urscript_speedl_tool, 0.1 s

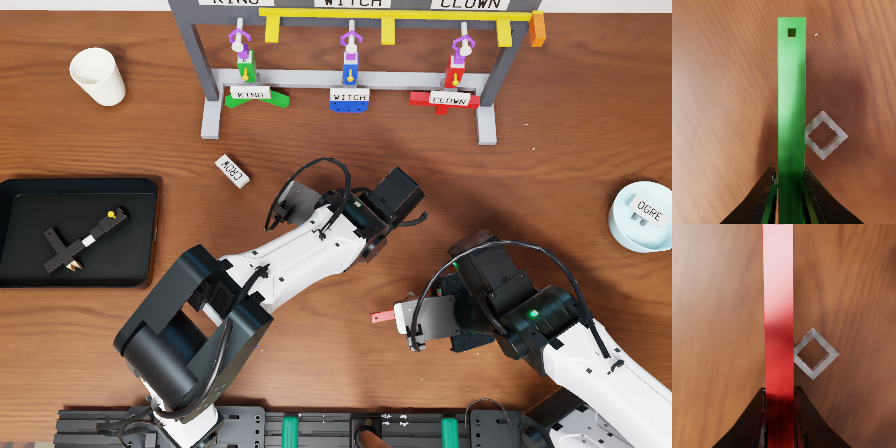R 142 823 166, -37 90 22, -19 -30 93, 12. L -12 834 304, -22 87 44, 47 -30 83, 12. Camera 892, 0 94 34, 100 0 0

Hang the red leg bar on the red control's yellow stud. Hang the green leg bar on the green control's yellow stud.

speedl(in_tool([-0.052, 0.126, 0.013, -0.67, -0.03, -0.12]), a=5) # right
rq_move(255) # right
speedl(in_tool([0.054, 0.060, 0.017, -0.51, 0.17, -0.37]), a=5) # left
rq_move(255) # left
